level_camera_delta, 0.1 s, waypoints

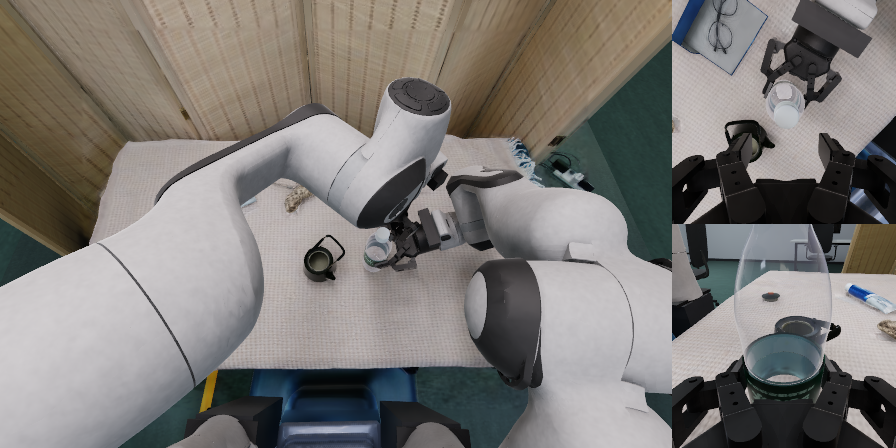R 101 762 264, -93 31 -19, -20 0 98, 59. L 91 571 259, 1 100 -2, 63 -2 -78, 60. Camera 861, -1 91 41, 100 1 0

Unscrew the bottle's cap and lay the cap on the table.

R500500500500500500460 L507502508501499500499
